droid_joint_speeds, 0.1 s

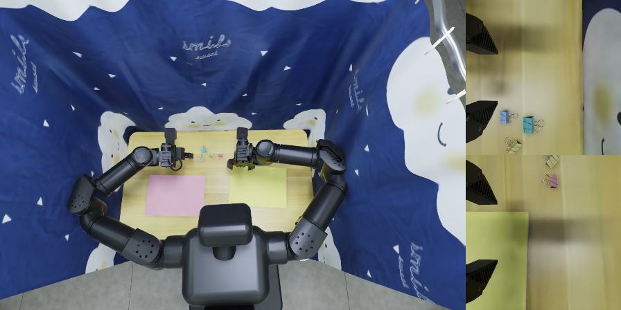R joints -84 -44 96 -118 -167 7 -77, 352 -77 101, -3 7 -100, -10 -99 -7, 76. L joints -79 64 -85 -113 147 40 71, 429 211 95, 20 -1 -98, -6 -100 0, 64. Camera 58 -39 1273, 29 0 -96, -6 -100 -1

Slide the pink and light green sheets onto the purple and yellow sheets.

[0.06, 0.25, 0.03, -0.14, 0.11, -0.50, -0.10, 0.40, -0.04, 0.23, 0.01, -0.11, -0.04, 0.13, -0.14, 0.26]
